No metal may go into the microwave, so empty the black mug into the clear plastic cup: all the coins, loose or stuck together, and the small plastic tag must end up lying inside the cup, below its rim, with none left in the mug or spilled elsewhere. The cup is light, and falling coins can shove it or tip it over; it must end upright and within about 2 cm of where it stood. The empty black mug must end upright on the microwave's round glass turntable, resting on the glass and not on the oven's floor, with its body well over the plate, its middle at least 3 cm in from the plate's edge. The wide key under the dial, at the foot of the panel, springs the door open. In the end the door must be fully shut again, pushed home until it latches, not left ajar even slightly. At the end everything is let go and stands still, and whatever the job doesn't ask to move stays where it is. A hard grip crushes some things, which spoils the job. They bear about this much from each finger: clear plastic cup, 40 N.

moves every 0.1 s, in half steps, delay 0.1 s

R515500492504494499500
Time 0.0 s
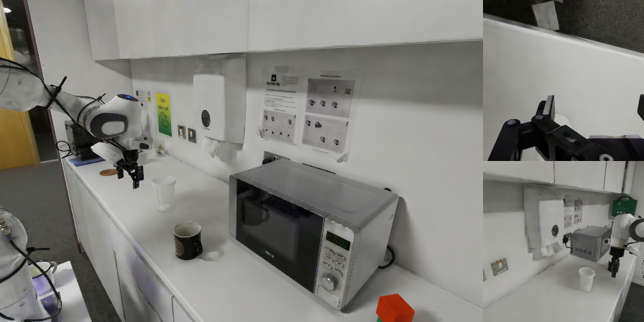C519 R394606481482597515418477552087e343510374

R528500483508490499500
R568500459519474495500
R602500437529462493500
R629502417537452492500
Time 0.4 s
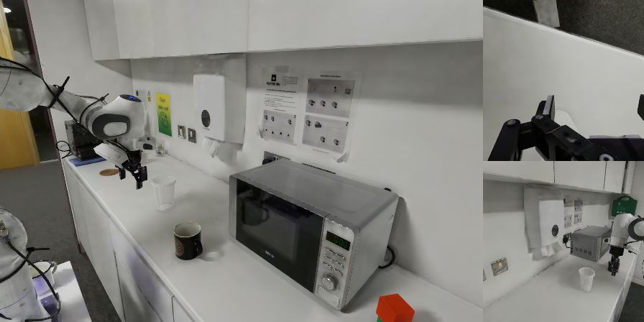C519 R401606478482596519413475542087e345510373

R637500406541446491500
R637498406545444491500
R634496410545444491500
R633496416545442491500
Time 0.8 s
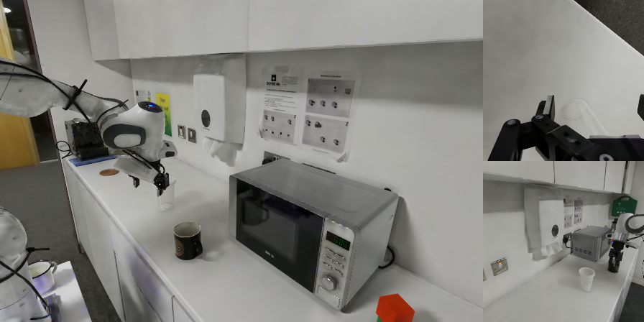C519 R423606463478592533404473512087e349511370

R637496420543442491500
R638494426541442491500
R643494431539442492500
R640496437537442492500
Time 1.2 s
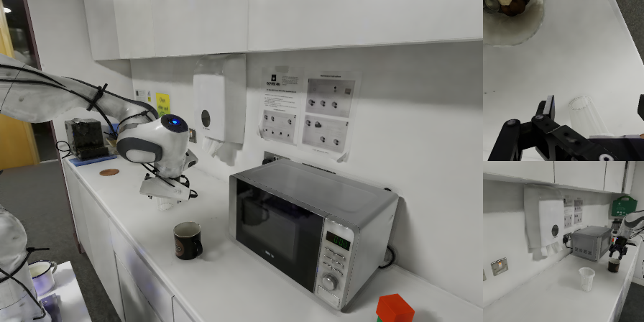C519 R442605449472584546404479480087e358511373

R639498442535444490500
R635502446531448489500
R634504449529450489500
R624506450525452492500
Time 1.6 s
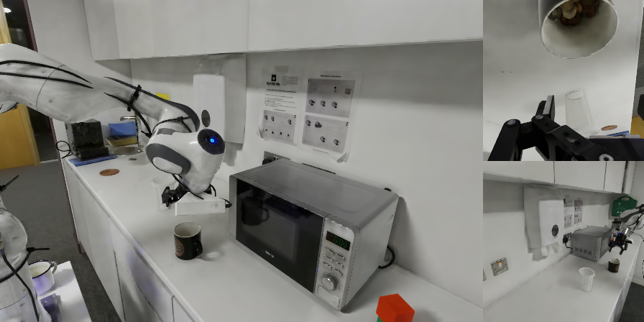C519 R460604439463576554412490454087e373513387

R619508449523456492500
R597510460517464495500
R575508472514472496500
R547502489510480498500
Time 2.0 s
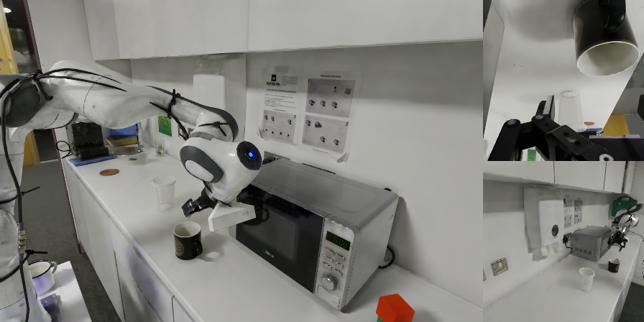C519 R473606431456572554421497439087e388520400

R528496500506488499500
R517490503506492499500
R509486505506496499500
R507486505506496499500
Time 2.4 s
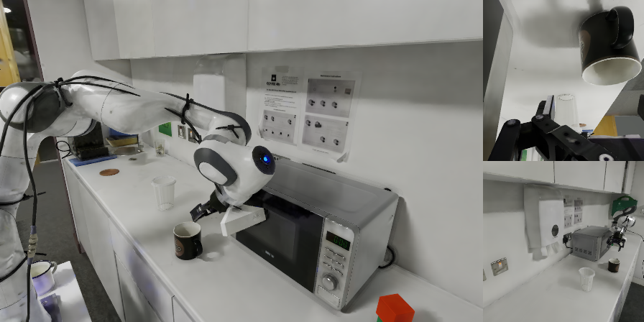C519 R476607431454572552424498435087e394524403

R505488503506498501500
R504492501
R502496502
hold
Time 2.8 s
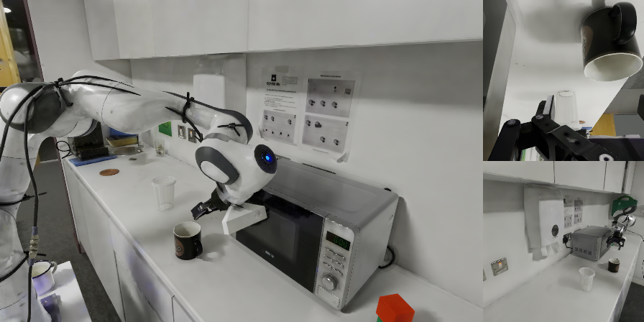C519 R477605431454571553424499435087e394524403

hold
hold
hold
hold
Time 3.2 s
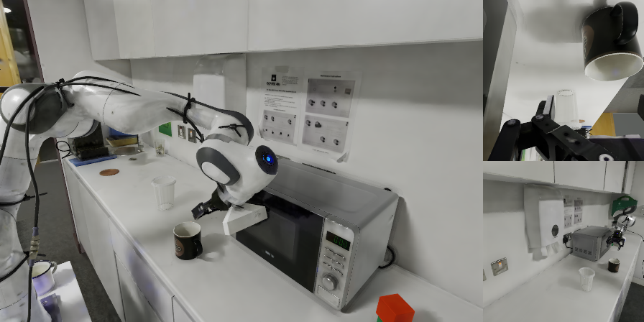C519 R477605431453571553424499435087e395524403

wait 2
R496508503500500500494
R491516507500502500494
R481538521500502500480
R469560533500504498484
R460578543500506498470
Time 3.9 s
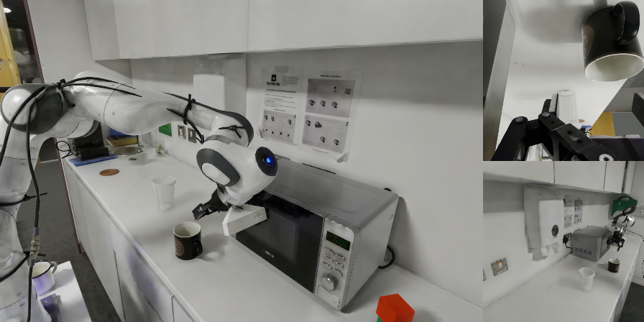C519 R476608433453570553424499435068e395524404

R453588548500508498481
R452576544502508498477
R455564537501508496486
R462546530503506495495
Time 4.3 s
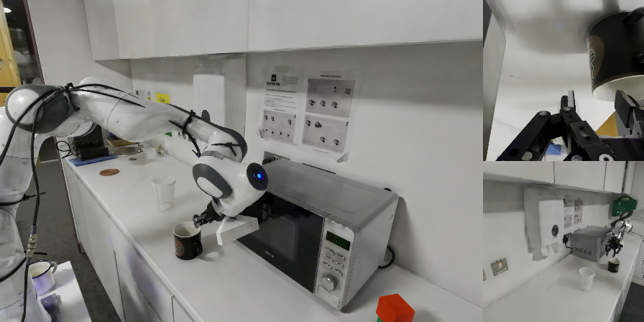C519 R471621439453571553423497436042e394525406

R465534524503504495500
R473520518503504495500
R478514514503504495500
R481506509503504493500
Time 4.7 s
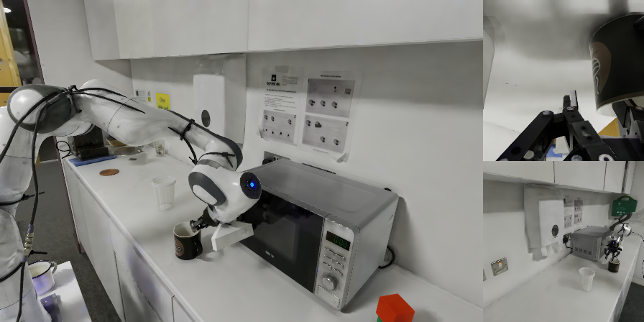C519 R469625442453570554423497437042e393524407

R483504507501504494500
R485502506501504494500
R485500506
R485500504501502496460
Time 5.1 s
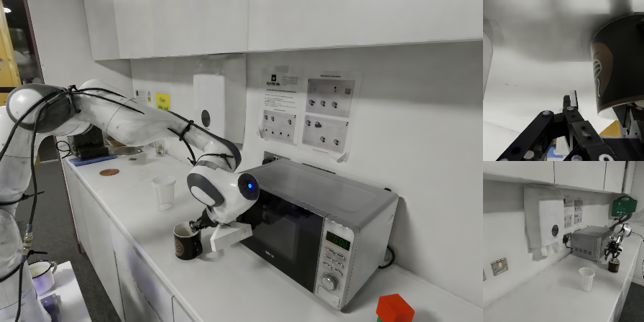C519 R468626442454570554422498437042e392524407

R485500504501502496460
R486500504501502496461
R486500502502502498472
R490500500502502498483
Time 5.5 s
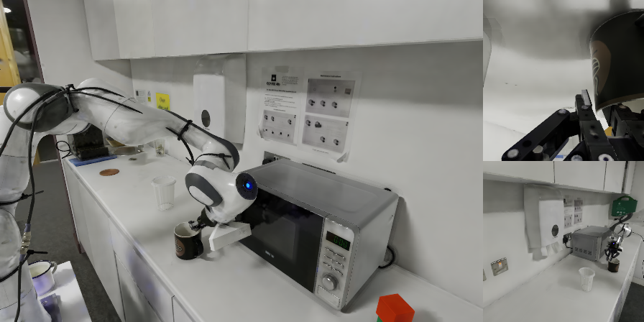C519 R467626443455570555422499437008e391523407

R494502499500502498492
R496502499500500500492
R496502499500498500492
hold
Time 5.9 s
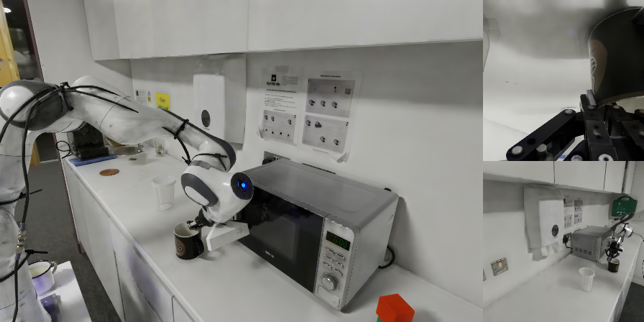C519 R467626443457571556421500438008e389522405

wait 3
R500490498
R500478498
R497450507498500498492
R494422515496502499492
R481408558488510488492
R467406598481518481493
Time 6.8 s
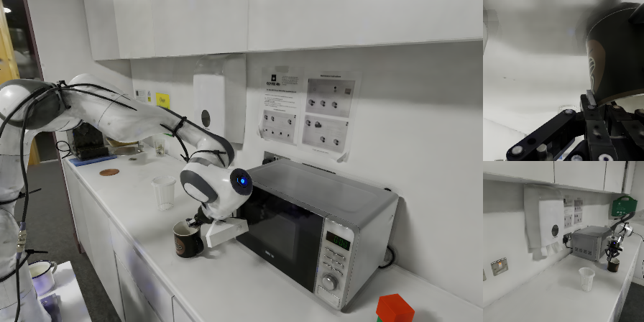C519 R466622445457573554422501437008e385519403

R450410633478522473493
R435414652477524471493
R429418653479526469493
R434422646479528469493
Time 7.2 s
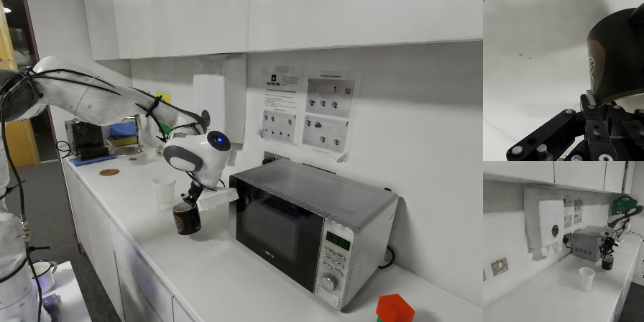C519 R459612467474585545418506443008e373513396

R441422639479530469493
R448424636479530469493
R458430616476532465493
R465436599474534462493
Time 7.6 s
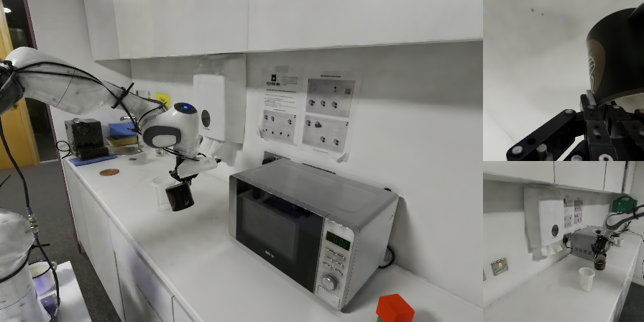C519 R448604489494593535414513450008e364511391

R476446565473534460493
R484452539473536458493
R499460518481530467493
R507466507488526474493
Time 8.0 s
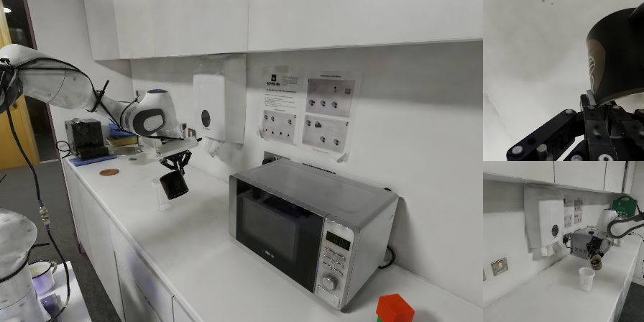C519 R441599498518596519413524458008e361510392

R516472499494520485493
R519476495497514492493
R519478493499512496493
R519480493499510496493
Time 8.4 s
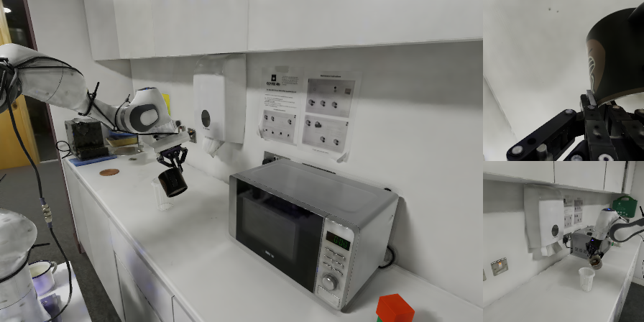C519 R441598499524596516413528461008e360510392

R519480493499510496493
R517480493500510498493
R515482496500508498493
R514484496
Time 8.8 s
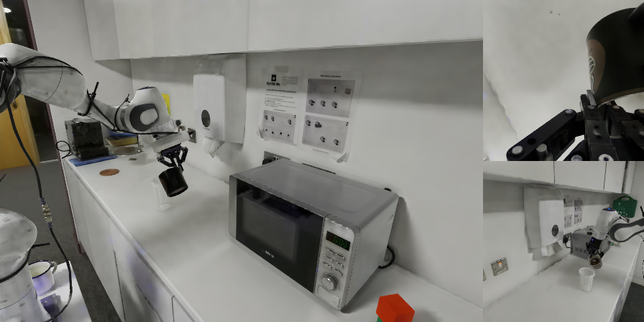C519 R442597498525595516412529463008e360510391

R510490498
R506496501
hold
R501504504
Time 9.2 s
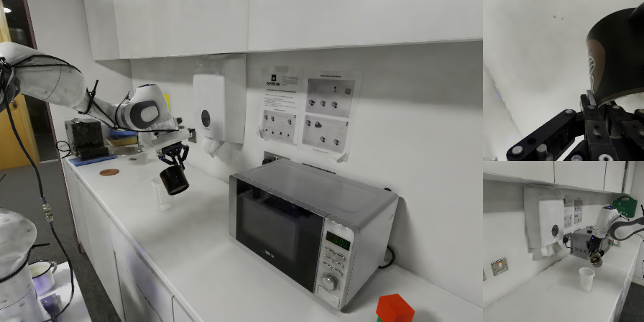C519 R443595498526595515411530465008e360510391

R501504504
R501504504
R501504504
R503504504
R503502504
hold
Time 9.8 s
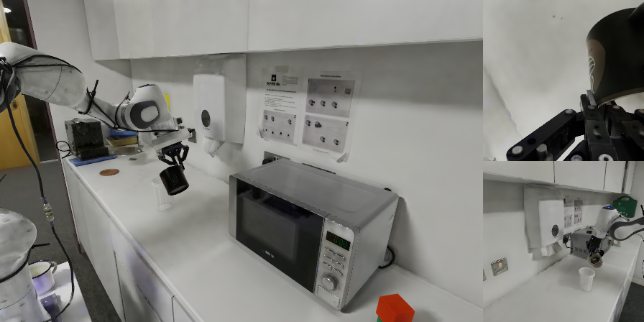C519 R443596498526596515411529464008e360510391

hold
hold
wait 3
R496500503495504495493
R495498505492506489493
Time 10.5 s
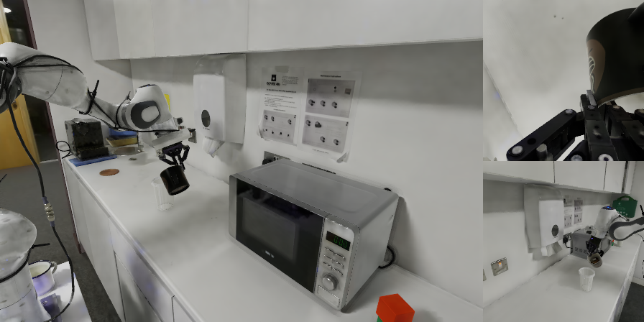C519 R443596498526595514411530465008e360510392

R487494508480516475493
R480492511470524462493
R472488515462530451493
R467486521459534448493
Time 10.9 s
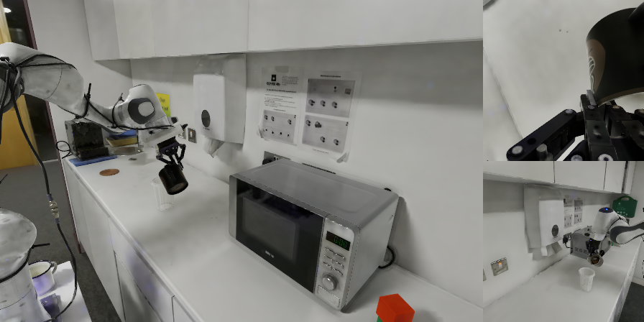C519 R441594498543590498414540469008e359511396

R469488523457534446493
R475490524457534448493
R484496525461524456493
R490500528462516463493
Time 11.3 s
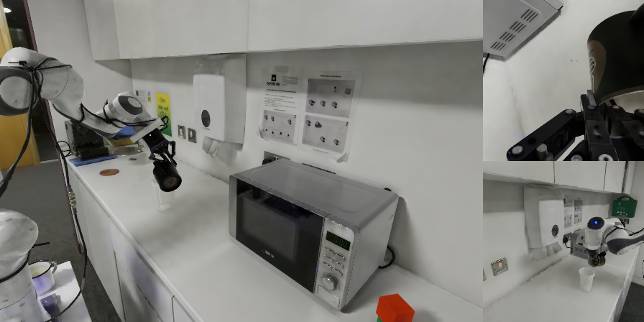C519 R435592500562573472422556472007e359513407

R496502525466508475493
R497500521469504481493
R499498516473500486493
R496496513476500488493
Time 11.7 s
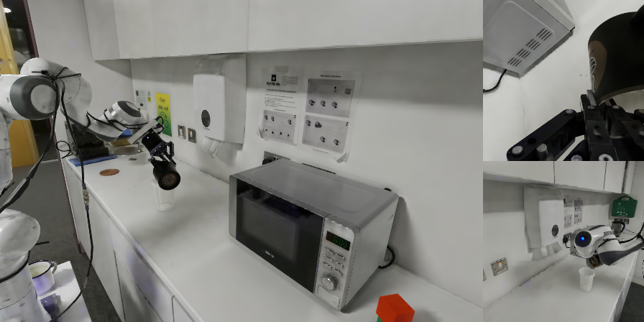C519 R435593503568562461427560468007e360517418

R493496509478500491493
R493496507478498491493
R493496505481498493493
R493496505481496495493
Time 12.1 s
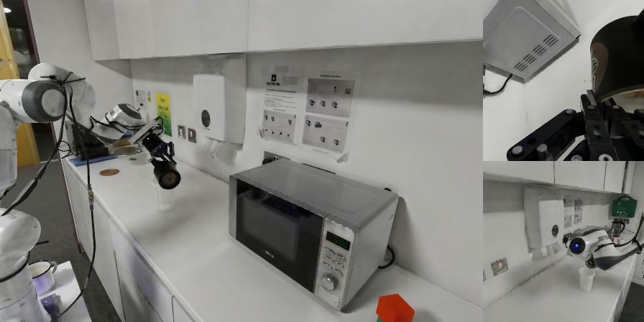C519 R435593505571554455430562464007e360520424

R492496503481496495493
R492496503481496495493
R492496503479496495493
R490496504479496495493
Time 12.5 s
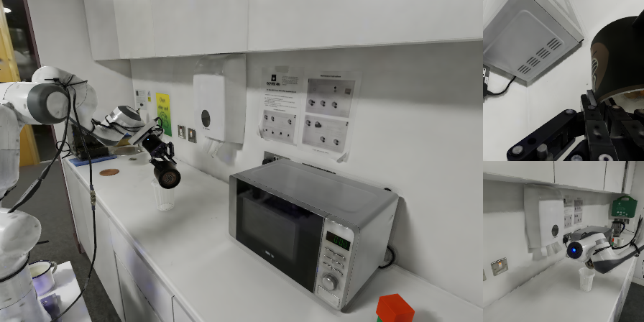C519 R434593505572550453432562461007e360522427

R490496504479496495493
R491494506479496497493
R492494503479496497493
R492494503479496497493
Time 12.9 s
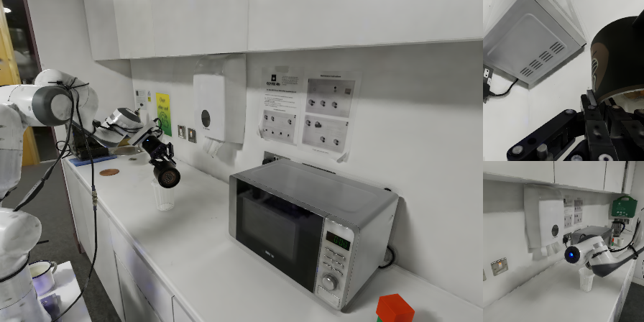C519 R434593506573546450433562459007e360524429

R492494503479496495493
R492496503479496495493
R490496504479496495493
R490496504479496497493
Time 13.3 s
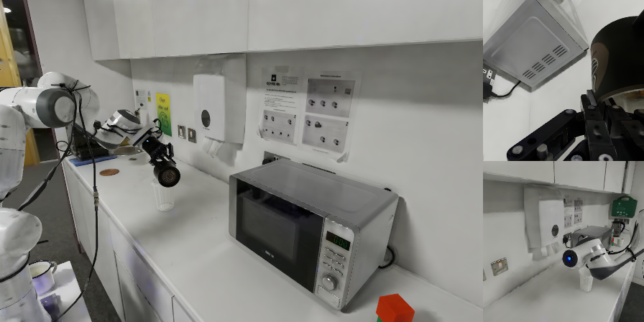C519 R433593507575542448435562456007e360525432

R490494504477496497493
R493494505477496496493
R493494505477496496493
R493494505479496495493
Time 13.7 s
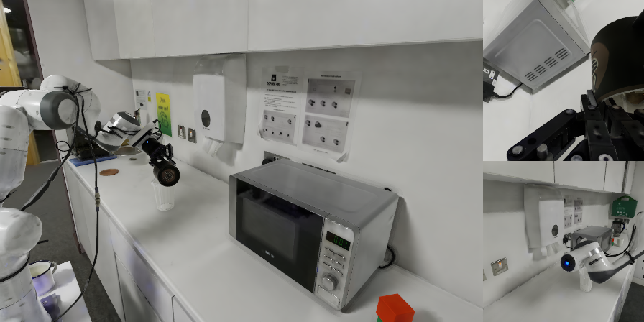C519 R433594507576538446436561452007e360527434

R491496506477498496493
R489494508475498494493
R486496512470498493493
R484496517466498489493
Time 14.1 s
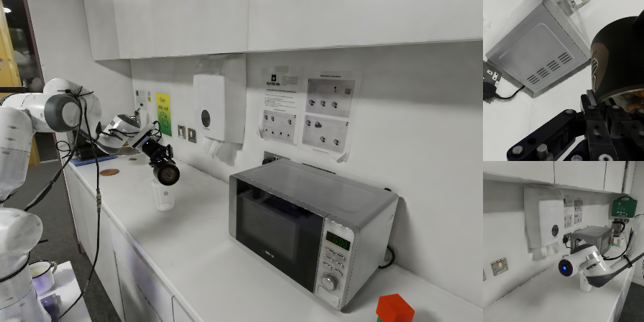C519 R432594508577532444438559449007e359531438

R480500525457498484493
R477502534448498480493
R477508536442498477493
R478510538439500475493
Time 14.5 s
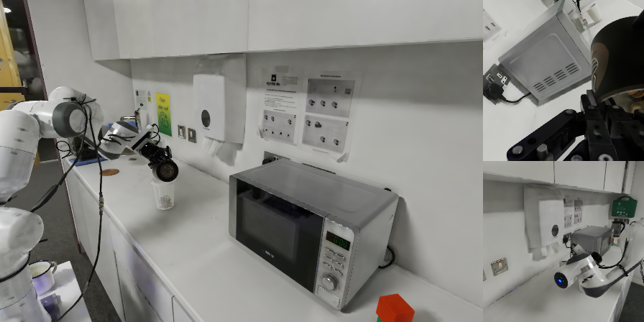C519 R430594512579514440443554438007e357538445

R481510531448500478493
R484506525457502483493
R488498516470502489493
R491490509479502495493
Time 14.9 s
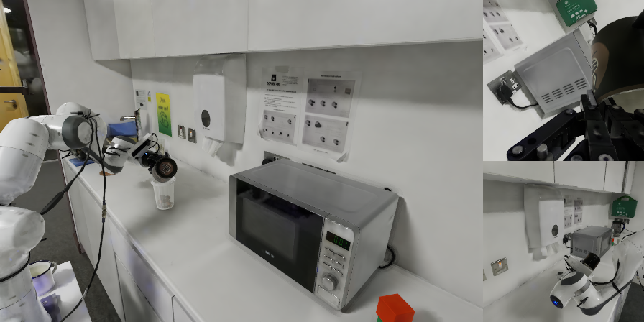C519 R429597515579494440449547428007e355548453

R493484505486500498493
R492484503488500500493
R490486502488500500493
R490488500488500500493
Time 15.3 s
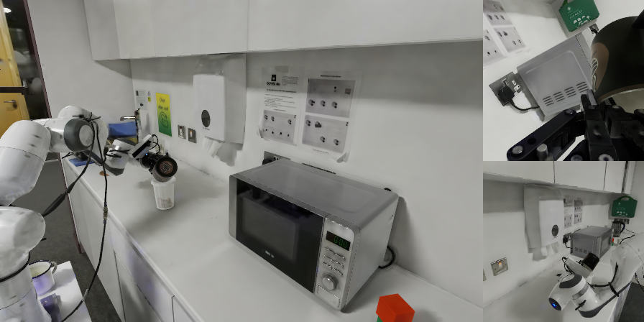C519 R429596516579493439448545427007e355550454

R492492499489500498493
R494496499494500499493
hold
hold
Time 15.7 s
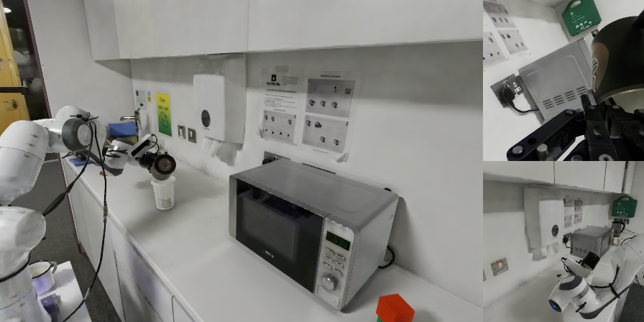C519 R427595516579490440448543426007e353550454

R504502497
hold
hold
hold
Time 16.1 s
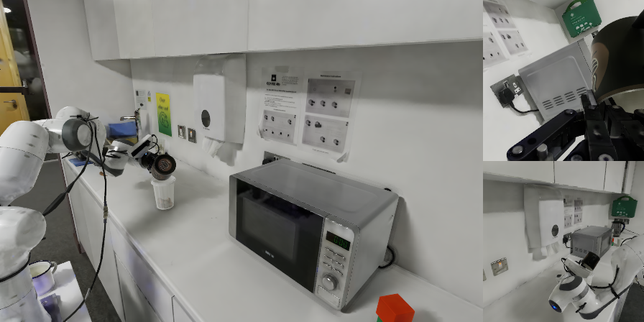C519 R428595516579490439448542426007e353549454

hold
R503490493507498503493
R506480489515498508493
R514452475535498517493
R522430460553498528493
R532416444571498537493
R534406434580498542493
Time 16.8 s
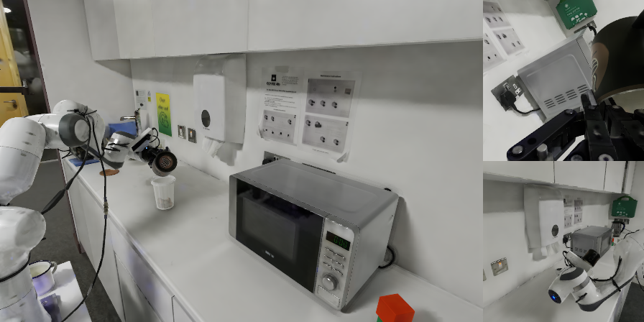C519 R431587514579505439445550434007e355541447

R545410426585500539493
R551418423586502535493
R565432423586506529493
R575442423587508525493
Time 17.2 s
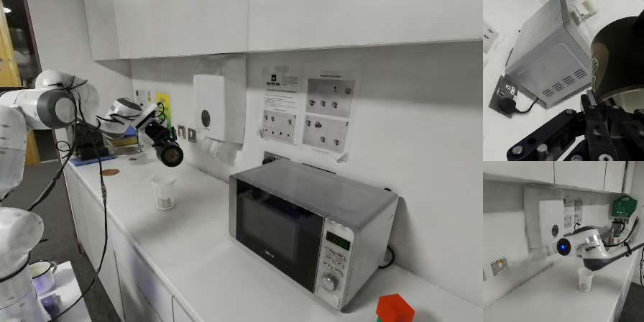C519 R441570505573542446434561457007e360524429

R582446428587510523493
R586446432588512521493
R587444434588514521493
R585444438588514519493
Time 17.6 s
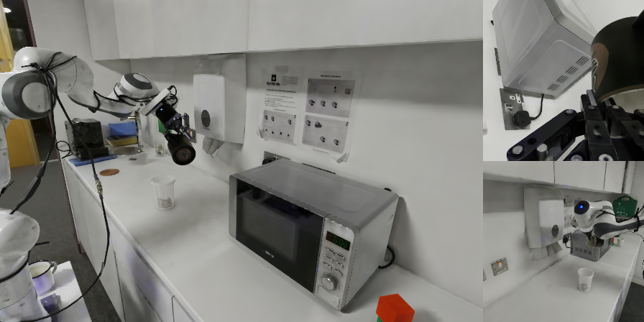C519 R457560494564567464425565487007e362515410

R589448437584514519493
R594452441582514517493
R602462439575512516493
R612470438572510517493
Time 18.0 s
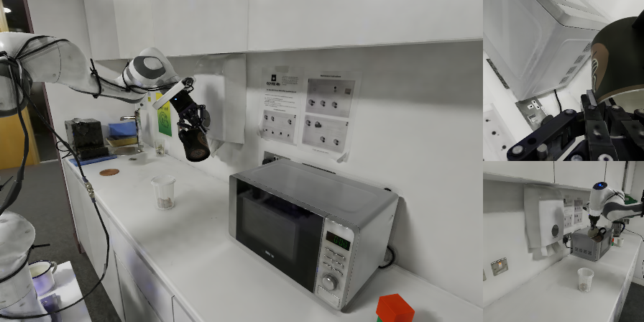C519 R474553482556582487420557517007e363511397

R624482436565510516493
R633490432561510515493
R643494433556510511493
R652498434554510510493
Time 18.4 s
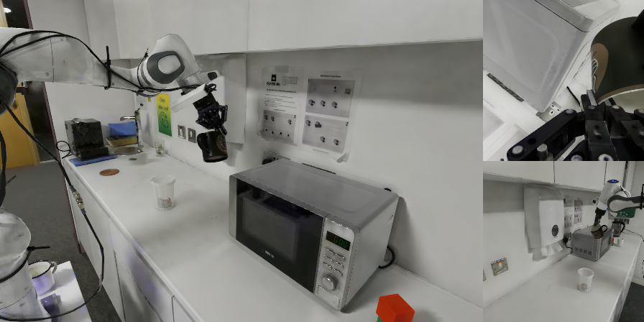C519 R493553467547588508416541536007e366511393

R662496436552512508493
R671490439552512508493
R681484441550514506493
R687482440549514504493
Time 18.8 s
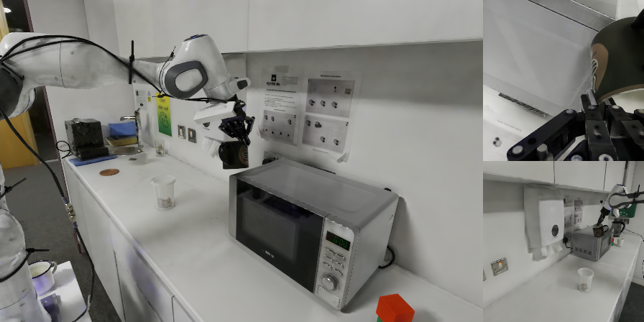C519 R514556453540587528416523549007e376514396

R687484440545514505493
R683488443544512507493
R644496465533508505493
R608504489524506500493
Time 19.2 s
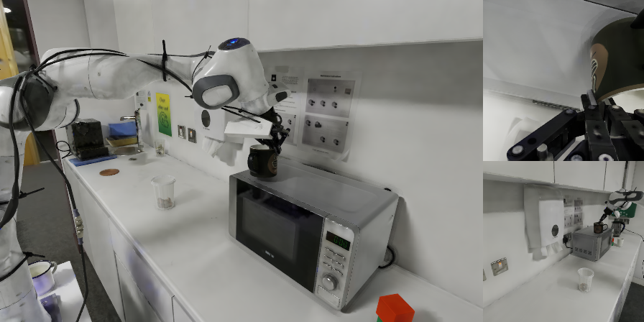C519 R536558439538583542419508558007e391521400

R567510516516502498494
R537508531514502498494
R521502531512500496494
R516504524510502498494
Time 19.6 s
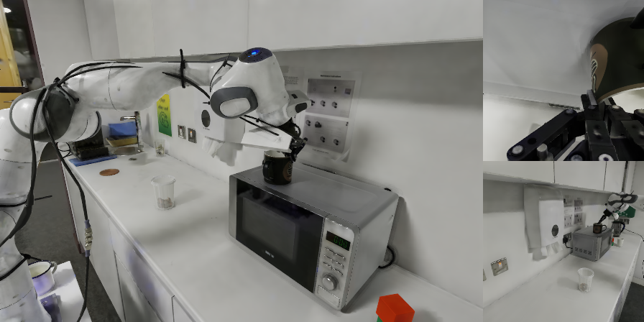C519 R542561439538581544419506558007e399527401

R517502518510502496494
R517502516510502498494
R517502516510502498494
R517502516510502498494
R517502516510502496494
R517502516510502496494
R516502514508502497494
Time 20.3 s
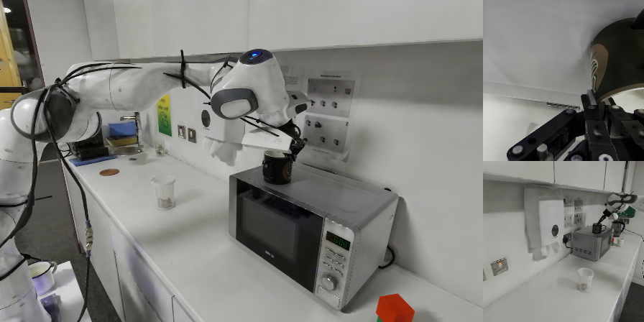C519 R543562440538580546419505558007e399527402

R511500508
R509500505
R507500503
R504502501
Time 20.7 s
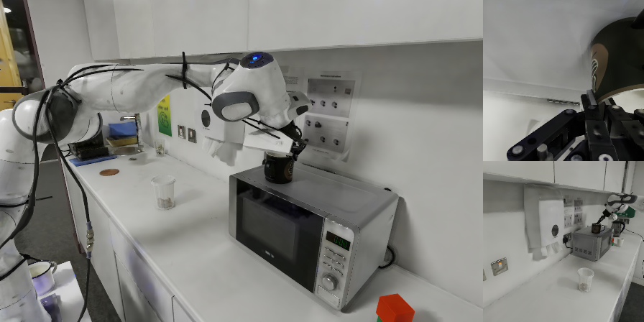C519 R544562441539579547419504559007e400527402

hold
hold
hold
hold
R500502498500500500531
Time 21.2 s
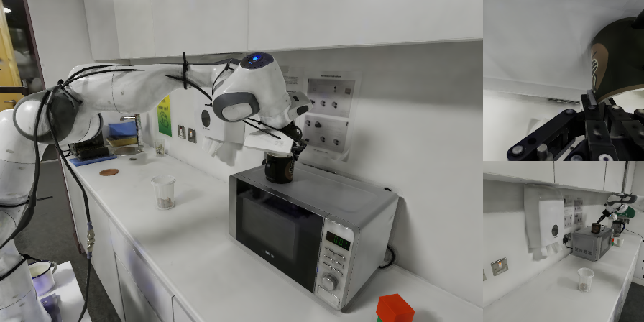C519 R544562441539579548419504559007e400528402

R500502498500500500531
R500500498500500500530
R498494498500500500520
R496486499500500500510
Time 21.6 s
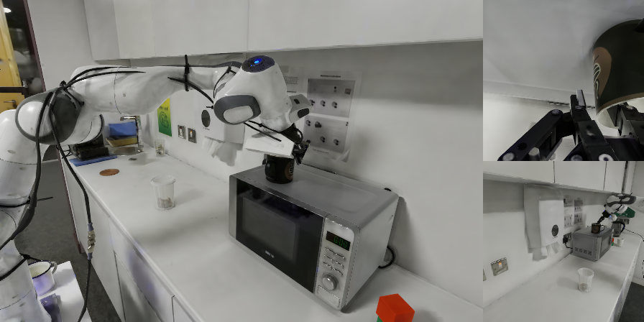C519 R545564441539579547420504559038e401528402

R496484499
R494488499
R493492497
R491496497
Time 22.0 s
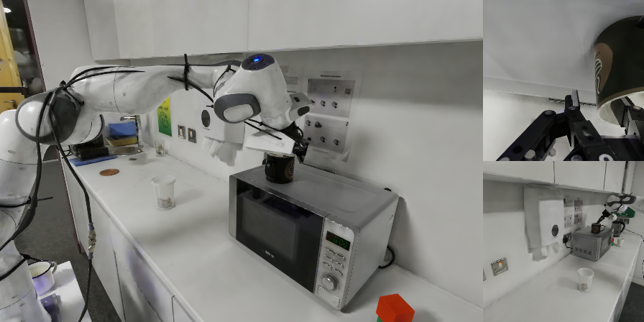C519 R545562441540579547420505559039e401528402

R491498497
R492500499
R492502499
R489492494
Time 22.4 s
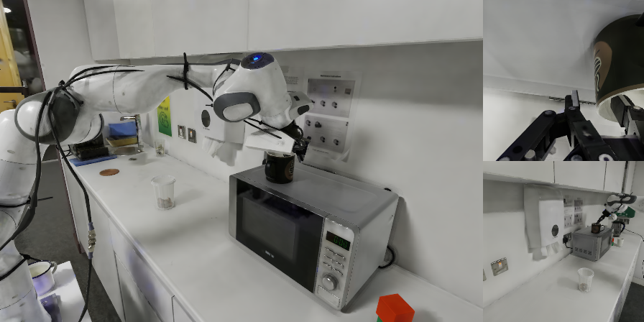C519 R545561441540579547419505559039e400528402

R486480486
R475450472
R465426457
R451424433500504500500
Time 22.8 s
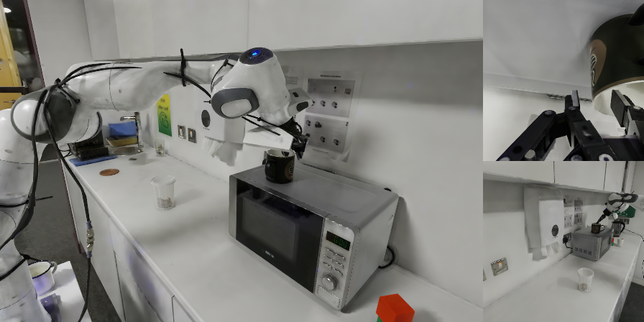C519 R542556439539578548419504558039e398526400

R442432416504506497500
R426472390507508495492
R411510370513508494492
R415548359515508492490
